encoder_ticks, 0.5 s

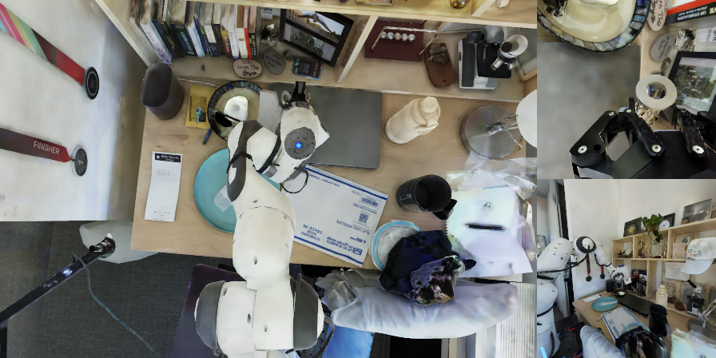R joints 22 32 -13 -110 36 174 59, 745 89 135, 54 9 -83, 83 12 55, 46. Camera 392 91 1285, 9 2 -100, 22 -97 0
2303,2417,1898,797,2461,4026,2717,46

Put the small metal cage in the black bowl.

2366,2407,1856,773,2306,4013,2604,6
